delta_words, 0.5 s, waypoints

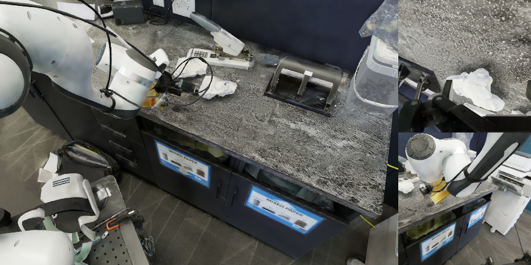R -39 668 667, 67 69 25, -71 51 48, 88. Camera 758, 0 81 59, 100 0 0

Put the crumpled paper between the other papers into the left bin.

R right 10 up 9 away 15 tipaway 2 cw 1 tipright 4 close 1
